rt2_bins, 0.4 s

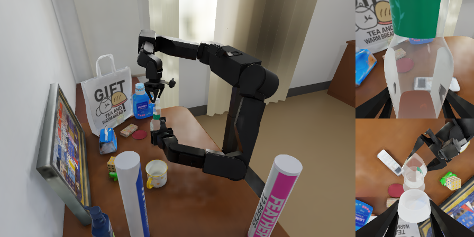R 485 -75 302, 10 18 -98, 67 71 20, 42. L 494 -27 135, 1 -96 -29, -100 1 -9, 62. Base. Camera 735 830 826, -31 -76 -56, -93 38 0

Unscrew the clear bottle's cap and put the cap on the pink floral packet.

0 161 79 72 113 132 127 255 137 129 128 129 129 140 199 128 128 128
